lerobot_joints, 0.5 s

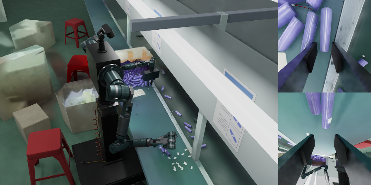R joints -109 75 150 -115 67 134 63, 233 -477 58, 8 59 -80, -99 -4 -13, 37. L joints -113 -98 124 -86 1 116 -127, 490 270 23, -1 17 -99, 100 6 0, 27. Camera -340 -1516 1269, 31 77 -56, 93 -37 0
{"right_j1.pos": -108.8, "right_j2.pos": 74.8, "right_j3.pos": 150.3, "right_j4.pos": -115.4, "right_j5.pos": 66.8, "right_j6.pos": 133.5, "right_j7.pos": 63.0, "right_grip.pos": 47, "left_j1.pos": -113.3, "left_j2.pos": -98.3, "left_j3.pos": 124.3, "left_j4.pos": -86.2, "left_j5.pos": 1.0, "left_j6.pos": 116.0, "left_j7.pos": -127.4, "left_grip.pos": 34}

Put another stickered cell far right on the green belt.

{"right_j1.pos": -111.9, "right_j2.pos": 75.1, "right_j3.pos": 147.8, "right_j4.pos": -112.0, "right_j5.pos": 65.2, "right_j6.pos": 127.0, "right_j7.pos": 60.0, "right_grip.pos": 0, "left_j1.pos": -117.1, "left_j2.pos": -97.4, "left_j3.pos": 125.8, "left_j4.pos": -89.9, "left_j5.pos": -2.7, "left_j6.pos": 122.7, "left_j7.pos": -129.5, "left_grip.pos": 78}
